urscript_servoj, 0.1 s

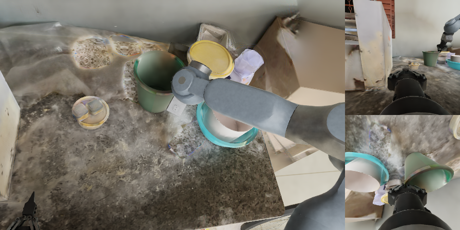R joints -126 -51 76 91 -22 -7 -51, 666 -297 165, 60 -26 -75, 49 86 10, 7. L joints 119 -77 -21 -130 0 -16 -10, 317 165 119, 99 -10 -10, -10 -100 0, 0. Camera 144 0 857, 47 -29 -84, -14 -96 25
servoj([-2.1909, -0.8965, 1.3200, 1.5953, -0.3832, -0.1264, -0.8860]) # right
rq_move(238) # right
servoj([2.0769, -1.3462, -0.3727, -2.2630, -0.0068, -0.2764, -0.1720]) # left
rq_move(255) # left

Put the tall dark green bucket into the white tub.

servoj([-2.1674, -0.8856, 1.3218, 1.6054, -0.3795, -0.1113, -0.8985]) # right
rq_move(255) # right
rq_move(254) # left
